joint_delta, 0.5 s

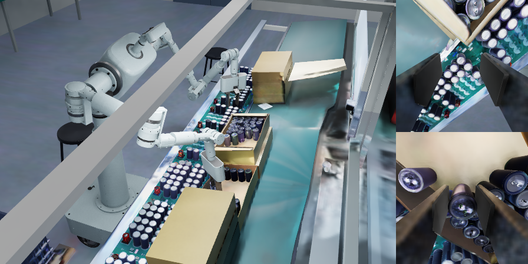R joints 34 76 -18 -72 80 65 15, 555 -201 115, 18 0 -98, 73 -67 13, 34. L joints -157 -83 107 -118 -24 138 16, 454 399 235, 2 -4 -100, -72 -69 2, 51. Camera 928 -1468 1339, -29 77 -56, 94 35 0

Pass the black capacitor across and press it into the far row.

R531491503474522515389490 L499469458468470514547497
